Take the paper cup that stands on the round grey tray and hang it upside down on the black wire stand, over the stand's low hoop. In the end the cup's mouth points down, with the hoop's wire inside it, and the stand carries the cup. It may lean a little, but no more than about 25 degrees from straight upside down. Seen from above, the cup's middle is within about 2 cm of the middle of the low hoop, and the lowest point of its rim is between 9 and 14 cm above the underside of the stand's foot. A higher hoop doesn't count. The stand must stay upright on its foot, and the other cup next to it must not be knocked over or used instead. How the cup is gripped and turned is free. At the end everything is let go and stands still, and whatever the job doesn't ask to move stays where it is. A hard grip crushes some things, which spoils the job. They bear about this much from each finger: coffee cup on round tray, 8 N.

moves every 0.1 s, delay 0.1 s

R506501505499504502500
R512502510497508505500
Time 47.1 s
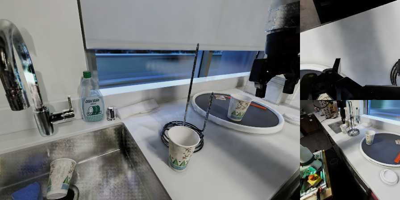C524 R589534340513598488403510480085e640444246

R523504518494515509500
R531506526492522513500
R539508535489529517500
R542509542488533520500
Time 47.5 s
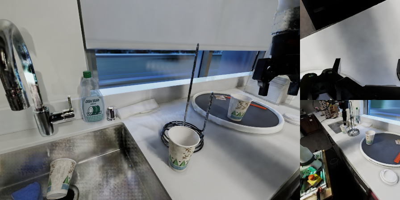C524 R596535344503598481400502494085e640443249

R540510545487535522500
R538510546486536522500
R533511545486536522500
R530511543485535522500
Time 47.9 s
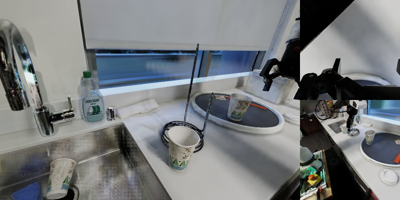C524 R609539355473593474407482532085e641444257

R525511540484535522500
R522510538484536523500
R519511536484537522500
R516511534483537522500
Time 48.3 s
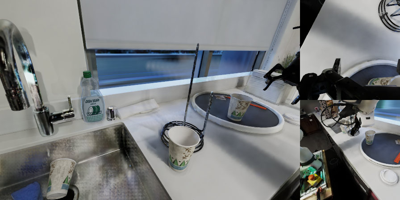C524 R617544366443579478432469566085e643446269

R512511532483537522500
R509512530483537523500
R506514527483537523500
R503516523483537523500
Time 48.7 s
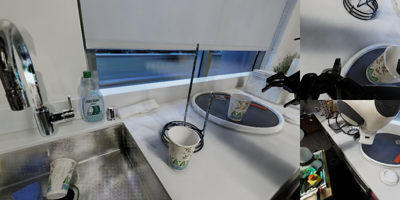C524 R621549375422562494469469590085e645449278

R500517521483537523500
R498519520483538522500
R496518516485535520500
R495517513486532518500
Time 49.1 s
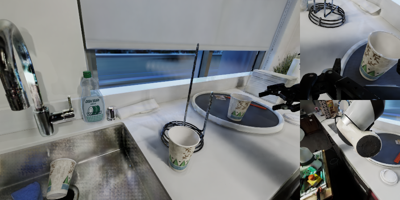C524 R620555382411542517510481598085e647451283

R495513509488526514500
R495509507490521511500
R495505505492515507500
R496502504494510505500
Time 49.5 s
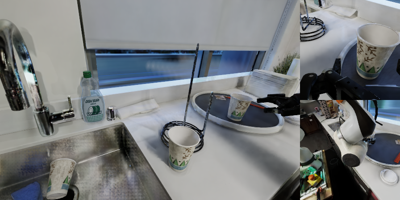C524 R619560384412532536536494593085e646451284

R498499503496507503500
R499498503497505502500
R499497503497504501500
R499497502497503500500
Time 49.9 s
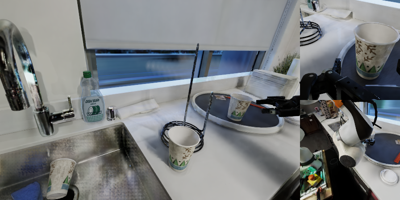C524 R618560385413530539541497591085e646451284

R499497502497503500500
R499496501
R499496500
R500496499
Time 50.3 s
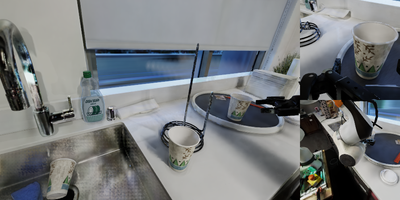C524 R618561386414531541542500591085e646451284

R500498499
hold
hold
hold
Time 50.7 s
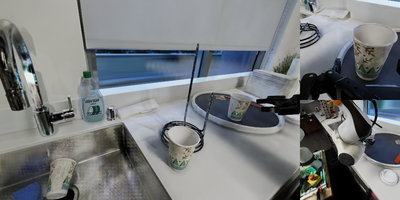C524 R618560385414531541543500590085e646450283

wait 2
R499504504
R498508507
R497514513
R496520518
R494524522
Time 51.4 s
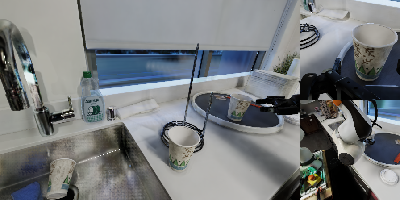C524 R617560386414531542544500590085e646451284

R493527524
R492526524
R491524523502498499500
R489521521503498499500
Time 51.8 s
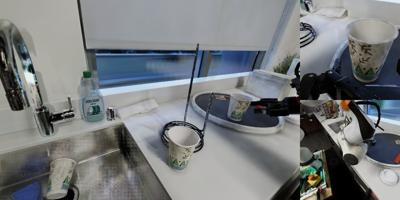C524 R614565390414531542544502590085e645453289

R488518519503498499500
R488515517503498498500
R489514515503498498500
R490513514503498498500
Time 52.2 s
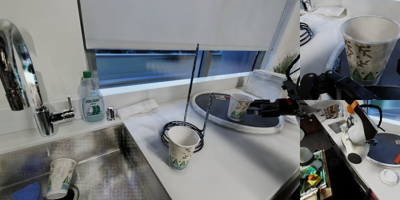C524 R610568394414530541544502590085e644456293

R490512513503498498500
R494511511503498499500
R495511510503499499500
R495511509503499499500
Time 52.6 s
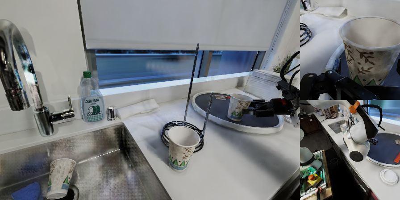C524 R607569395414530541544502590085e642456294

R496511508503499498500
R495511507503498498500
R494511507503498498500
R495510507503499499500
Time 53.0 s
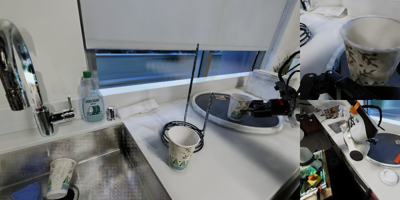C524 R605569395414531541544502590085e642457295

R496510507503499499500
R498510507503499499500
R499510506503499498500
R500509506503499498500
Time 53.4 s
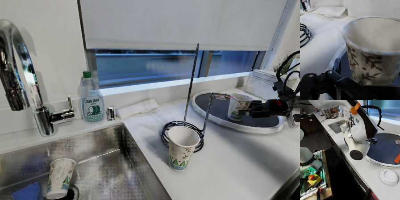C524 R604570396414530541544502590085e641457295

R500508506503498498500
R500508506503498499500
R501508506503498499500
R501507506
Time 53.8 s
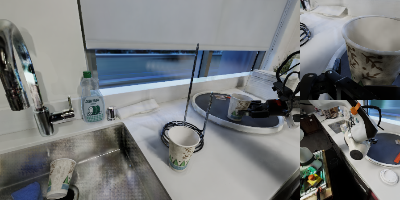C524 R604571396414531541544501590085e641457296

R500505505
R500502503
hold
R500497499
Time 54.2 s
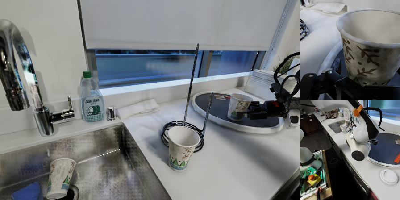C524 R604573397414531541543499590085e641459298

R500497499
R500497498
R501498498
R502498499
